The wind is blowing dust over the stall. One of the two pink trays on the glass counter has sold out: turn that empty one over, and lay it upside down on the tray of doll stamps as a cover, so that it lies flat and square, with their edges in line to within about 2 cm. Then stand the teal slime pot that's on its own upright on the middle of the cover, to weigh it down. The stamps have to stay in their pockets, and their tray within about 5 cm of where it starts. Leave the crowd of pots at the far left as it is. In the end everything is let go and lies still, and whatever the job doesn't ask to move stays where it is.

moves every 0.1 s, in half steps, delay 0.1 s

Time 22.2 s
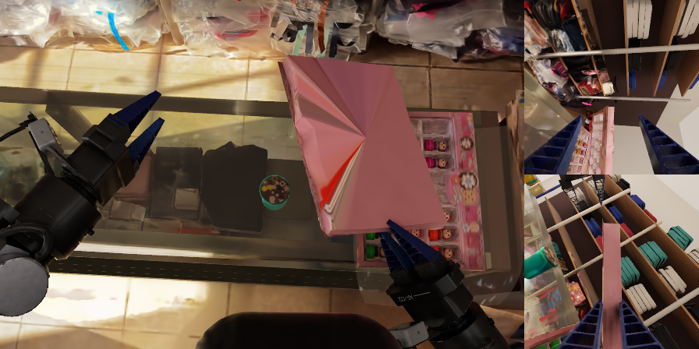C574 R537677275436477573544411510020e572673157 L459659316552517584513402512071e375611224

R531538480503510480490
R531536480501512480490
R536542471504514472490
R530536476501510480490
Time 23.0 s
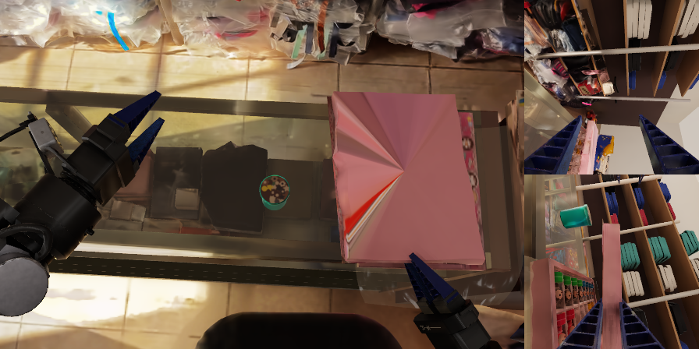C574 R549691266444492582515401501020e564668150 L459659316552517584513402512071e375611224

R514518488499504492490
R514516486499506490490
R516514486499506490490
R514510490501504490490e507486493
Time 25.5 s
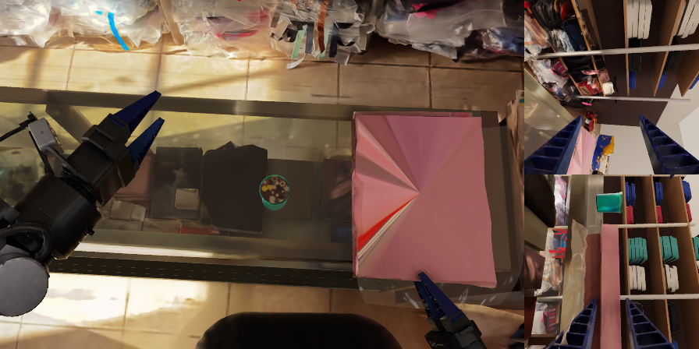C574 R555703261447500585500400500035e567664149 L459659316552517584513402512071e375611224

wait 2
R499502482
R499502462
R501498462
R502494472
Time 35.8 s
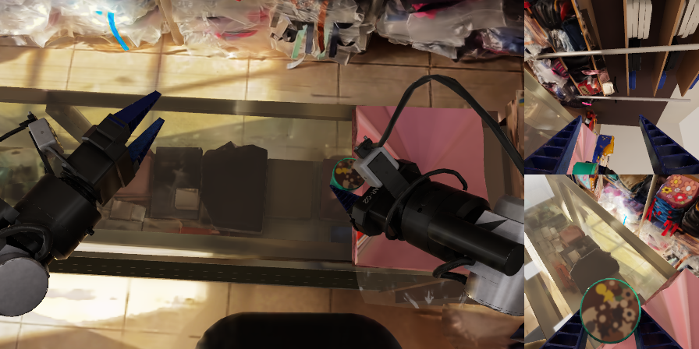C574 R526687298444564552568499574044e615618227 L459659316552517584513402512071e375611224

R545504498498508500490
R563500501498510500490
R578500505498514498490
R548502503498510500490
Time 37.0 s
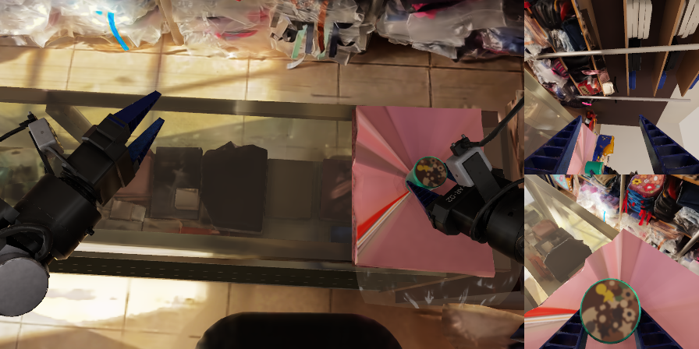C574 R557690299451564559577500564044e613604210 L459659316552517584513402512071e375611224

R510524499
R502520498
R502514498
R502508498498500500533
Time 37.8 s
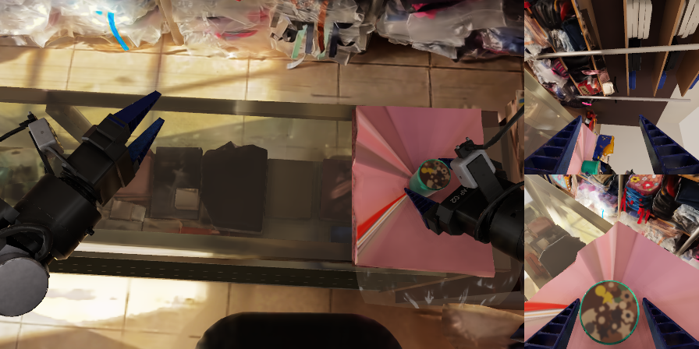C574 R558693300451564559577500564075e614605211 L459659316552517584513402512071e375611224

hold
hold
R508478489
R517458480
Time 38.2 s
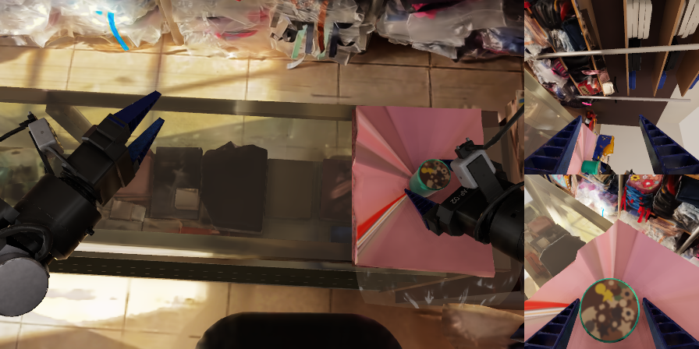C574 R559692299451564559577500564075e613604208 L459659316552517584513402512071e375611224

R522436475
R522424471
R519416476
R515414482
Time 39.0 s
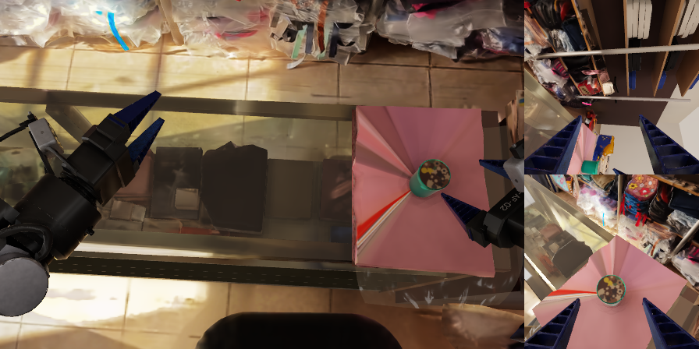C574 R564671292451564559577500564075e609599191 L459659316552517584513402512071e375611224

hold
hold
hold
hold
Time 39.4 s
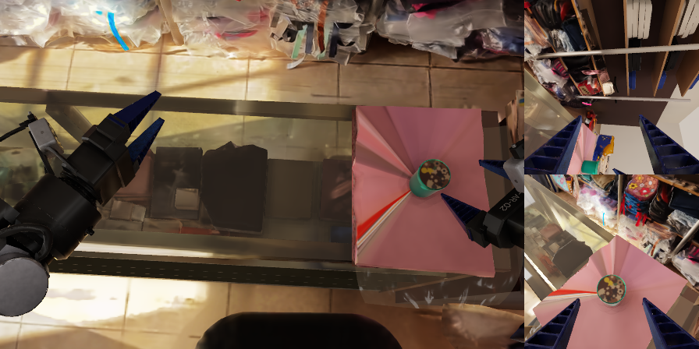C574 R564671292451564559577500564075e609599191 L459659316552517584513402512071e375611224

hold
hold
hold
hold
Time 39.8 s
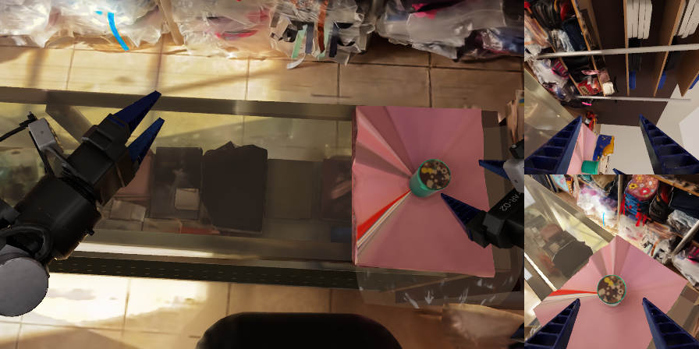C574 R564671292451564559577500564075e609599191 L459659316552517584513402512071e375611224

hold
hold
hold
hold
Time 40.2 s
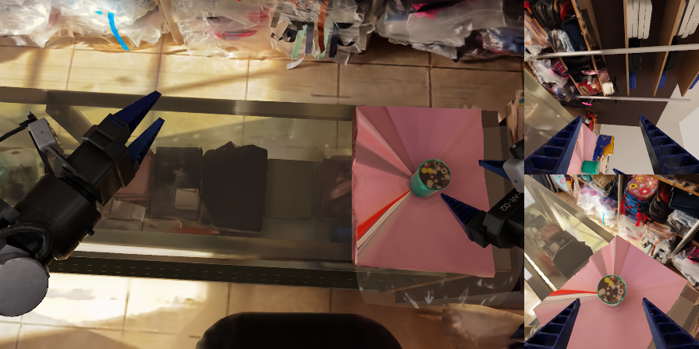C574 R564671292451564559577500564075e609599191 L459659316552517584513402512071e375611224

done
